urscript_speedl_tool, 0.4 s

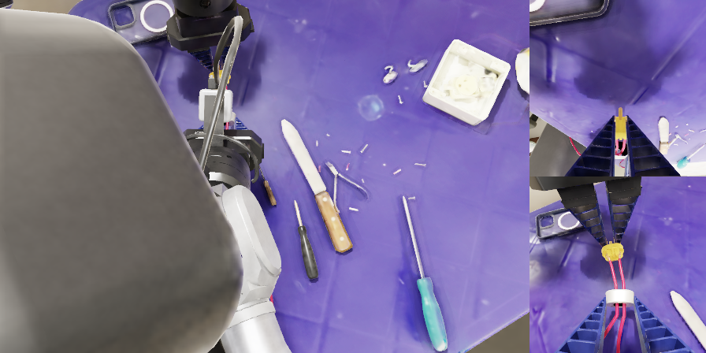R -62 954 235, -1 72 69, 100 2 0, 34. L -73 963 324, 5 95 -30, 98 0 18, 14. Camera 1028, 0 99 16, 100 0 0

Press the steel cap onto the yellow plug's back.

speedl(in_tool([0.031, 0.000, 0.030, 0.34, 0.43, -0.20]), a=5) # right
rq_move(255) # right
speedl(in_tool([0.000, 0.000, 0.000, 0.00, 0.00, 0.00]), a=5) # left
rq_move(255) # left
